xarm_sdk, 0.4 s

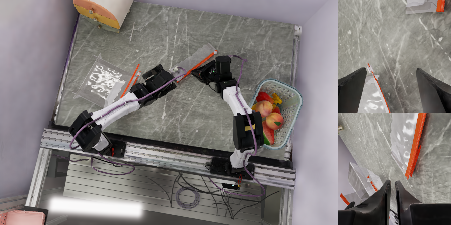R 414 -59 85, 48 57 -66, -42 -51 -75, 10. L 332 106 134, 68 -11 -72, -58 -69 -44, 72. Camera -52 -11 1371, 19 3 -98, 17 -99 0
right.set_servo_cartesian([414.3, -58.6, 84.8, -131.4, -0.3, -40.0])
right.set_gripper_position(89)
left.set_servo_cartesian([332.4, 106.0, 134.4, -148.8, -32.0, -57.7])
left.set_gripper_position(667)

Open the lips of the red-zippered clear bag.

right.set_servo_cartesian([450.5, -130.0, 53.1, -133.1, 0.5, -43.1])
right.set_gripper_position(0)
left.set_servo_cartesian([429.2, 12.1, 102.9, -169.9, -37.1, -48.1])
left.set_gripper_position(795)
